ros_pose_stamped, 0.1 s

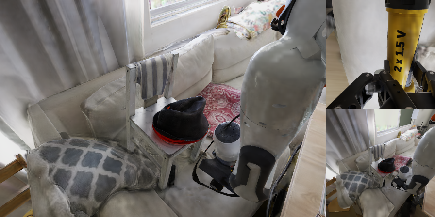R 333 77 114, -5 -31 -95, 99 -10 -2, 41. Camera 263 537 842, 49 -54 -68, -78 -63 -6
pose: {position: {x: 0.3327, y: 0.0772, z: 0.1143}, orientation: {x: 0.732, y: 0.662, z: -0.127, w: 0.100}}
gripper: {position: 0.0409}

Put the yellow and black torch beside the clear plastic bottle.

pose: {position: {x: 0.3008, y: -0.0078, z: 0.1741}, orientation: {x: 0.727, y: 0.672, z: -0.141, w: 0.026}}
gripper: {position: 0.0003}
